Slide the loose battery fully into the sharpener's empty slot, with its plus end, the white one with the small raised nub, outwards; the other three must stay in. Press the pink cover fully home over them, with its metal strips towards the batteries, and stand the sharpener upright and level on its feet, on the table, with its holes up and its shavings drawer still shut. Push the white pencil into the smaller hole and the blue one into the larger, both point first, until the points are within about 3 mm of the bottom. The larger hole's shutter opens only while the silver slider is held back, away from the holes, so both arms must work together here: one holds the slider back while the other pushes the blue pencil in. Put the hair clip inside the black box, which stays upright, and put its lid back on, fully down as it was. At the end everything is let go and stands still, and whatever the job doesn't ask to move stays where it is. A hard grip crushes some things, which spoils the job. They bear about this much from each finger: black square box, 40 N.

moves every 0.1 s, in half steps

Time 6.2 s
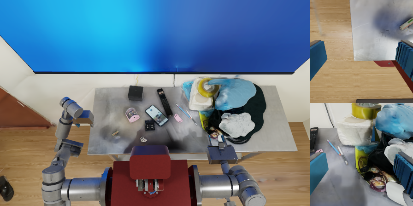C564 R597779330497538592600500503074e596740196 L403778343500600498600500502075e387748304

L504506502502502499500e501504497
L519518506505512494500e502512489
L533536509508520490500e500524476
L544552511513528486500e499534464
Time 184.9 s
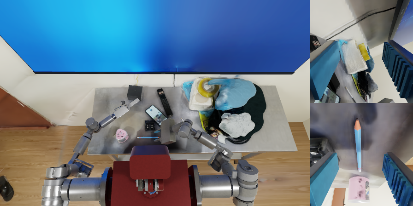C564 R508815339443582499502500400050e601759299 L479778386580495560524411462046e399767281

L494500449516520509500e489502488
L494502456513518508500e490502490
L494504463510514508500e494502492
L495504472508510504500e495502493
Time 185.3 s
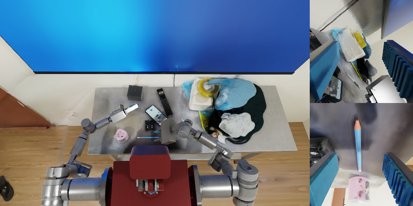C564 R508815339443582499502500400050e601759299 L478778377587495550523416451046e397767279

L499504484504506502500e498500497
L499500496e499500498
hold
hold
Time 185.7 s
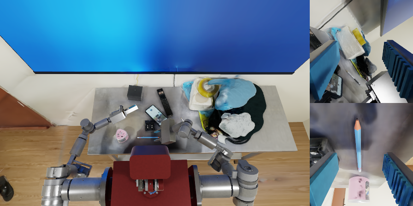C564 R508815339443582499502500400050e601759299 L478778376588495548523417450046e397767279

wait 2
L507500495501502502500e501500502
L524504481503510505500e503498505
L546508461505520511500e505498511
L566516440507528517500e507496514
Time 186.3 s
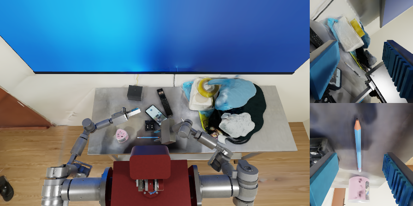C564 R508815339443582499502500400050e601759299 L484781370592500539523419446046e397767280

L577520425510536522500e509494520
L578530409515542529500e511492526
L573540401517546535500e513490530
L560552397517548539500e516488533
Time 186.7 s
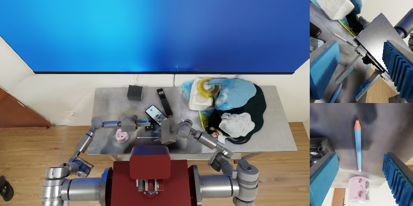C564 R508815339443582499502500400050e601759299 L500788350598520509520430431046e399765285

L546560401520548542500e517488535
L525568410523548547500e518486534
L505572423527544549500e518484534
L487570443530540550500e517484532
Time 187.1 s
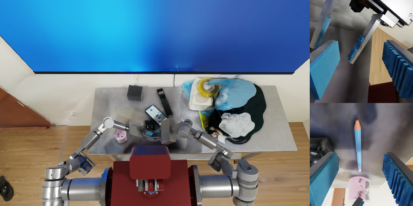C564 R508815339443582499502500400050e601759299 L503803332583553483515450415046e403762292

L473566465530536550500e520482532
L465554488531530549500e520482532
L460542506535524547500e518482529
L459530521534520542500e517484525
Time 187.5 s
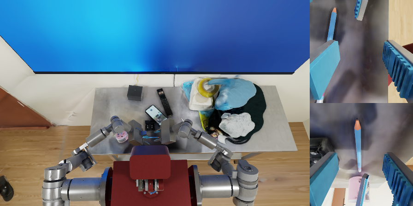C564 R508815339443582499502500400050e601759299 L495814330555582484509476403046e407759298

L460518530532516536500e515486521
L467508533529510528500e512488518
L474502530523508523500e509490513
L481498525517506517500e510492510
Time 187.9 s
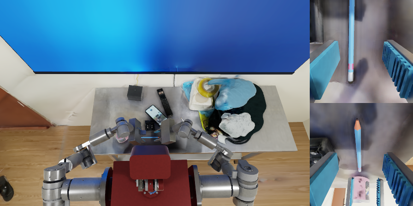C564 R508815339443582499502500400050e601759299 L489816336536593498504496400046e409756302

L491496516511502509500e505494507
L496498505e499498503
hold
hold
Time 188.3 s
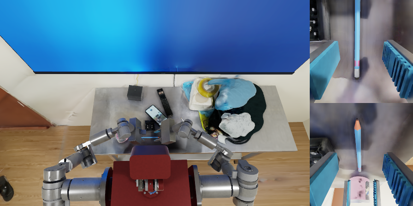C564 R508815339443582499502500400050e601759299 L488815337534594501503500400046e410756303

hold
hold
L509508503500500500471
L516518506500502500471
L511512502500502500489e528518478
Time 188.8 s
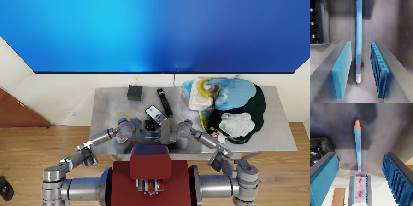C564 R508815339443582499502500400050e601759299 L489817339533594501503500400020e412756302

L509512503e534522472
L516520501
L511514502
L507510503
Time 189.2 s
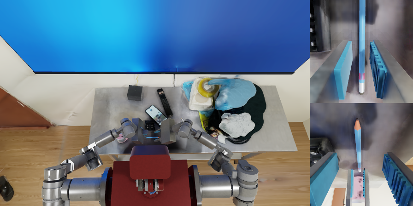C564 R508815339443582499502500400050e601759299 L492820339533594501503500400019e417758299

L508516502e519510485
L508516502e521512481
L506516498
L502510499
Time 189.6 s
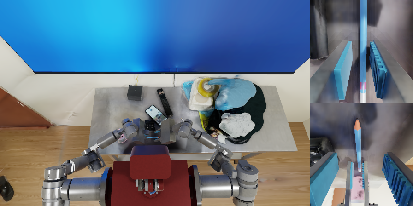C564 R508815339443582499502500400050e601759299 L493823340533594501503500400018e420760297

L500506500
L500506500500502500495
L500506500500500500495
L500504500500500500495
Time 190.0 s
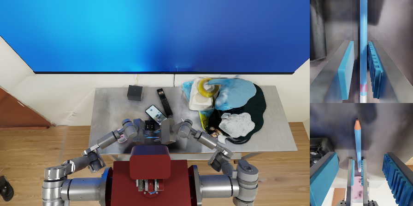C564 R508815339443582499502500400050e601759299 L493824340533594501502500400014e420760297

L500504500
L500502500500500500493e508506490
L500500500500500500494e508506490
hold
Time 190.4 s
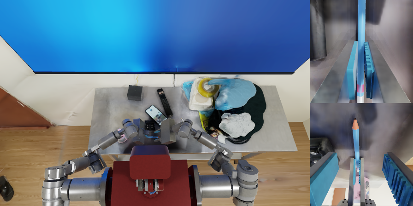C564 R508815339443582499502500400050e601759299 L493824340533594501502500400007e421760296

hold
hold
L502488499
L500476500
L500484500
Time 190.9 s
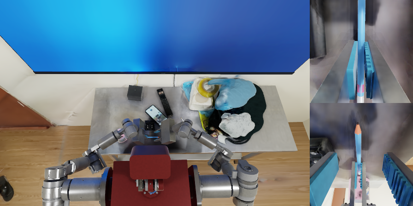C564 R508815339443582499502500400050e601759299 L493822339533594501502500400007e421760296

L500484500
L500476500
L500482500
L500482500
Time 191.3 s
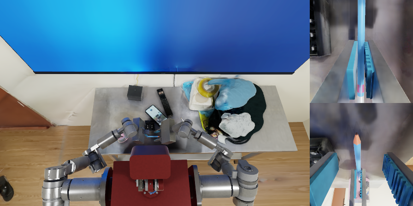C564 R508815339443582499502500400050e601759299 L493818339533594501502500400007e421760297

L500476500
L501484502
L499496503
L500500500
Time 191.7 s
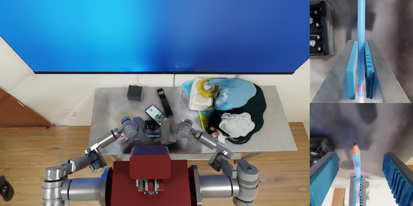C564 R508815339443582499502500400050e601759299 L493816339533594501502500400007e421759297

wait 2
L495498496495494496500e492504496
L485494481484482487500e471512486
L470486467470468477500e447520476
L454472461461458471500e427524465
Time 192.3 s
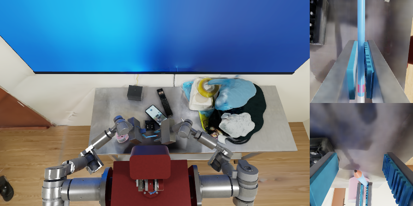C564 R508815339443582499502500400050e601759299 L489812335545589493519483403007e413762294

L443452464458452468500e416522456
L436438467460454467500e410518450
L432430469465460471500e414510450
L437430473471466476500e425502455
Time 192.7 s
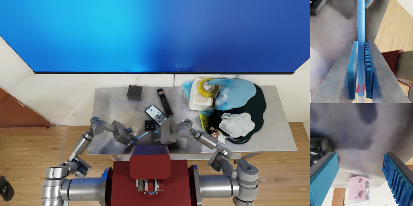C564 R508815339443582499502500400050e601759299 L476798328567573489540451422007e396765285

L450442476480476482500e441498463
L468464486489488491500e465498478
L488488494496496498500e487498492
hold
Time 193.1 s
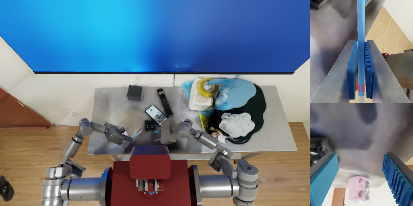C564 R508815339443582499502500400050e601759299 L471792326573568490543443430007e389764281

hold
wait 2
L499500498497498499500e496500498
L498500497493494497500e491500494
L495498493485488496500e482498488
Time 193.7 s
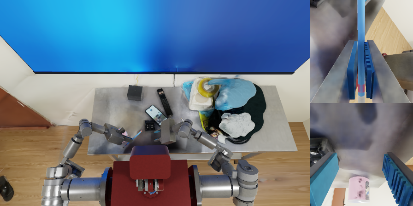C564 R508815339443582499502500400050e601759299 L471792325574567489544440433007e388764279

L492498488477480494500e473496485
L488496486470474492500e465494478
L485496486462470490500e459490475
L484492487456466489500e453486474
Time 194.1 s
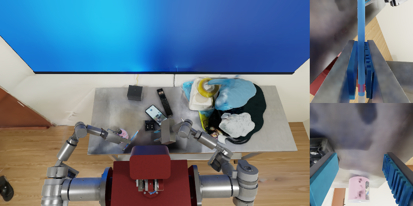C564 R508815339443582499502500400050e601759299 L469791322580559490551424460007e380762275

L480488489452462490500e449482472
L477486491446460489500e448478470
L473482497443458488500e445472470
L471480503440454488500e444468468
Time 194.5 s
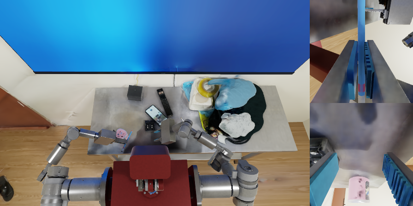C564 R508815339443582499502500400050e601759299 L464787321588548494548413511007e369757269

L467478508438452487500e444464468
L465478512435452487500e446458471
L462478519434452485500e449456475
L459478526437454485500e451454478
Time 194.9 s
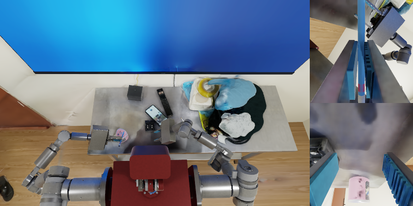C564 R508815339443582499502500400050e601759299 L456782324592538506525428565007e358749263

L457478530437454485500e456452482
L457480532439456486500e460450484
L457484532444458485500e465450488
L458488534449460486500e469452490
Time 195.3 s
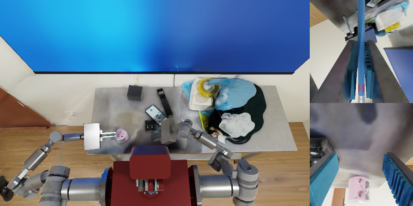C564 R508815339443582499502500400050e601759299 L448777331592533521492463592007e350739260

L459492533453464489500e474456494
L463492531458468488500e479460498
L469494526466472489500e482466498
L476496521473478492500e487472499
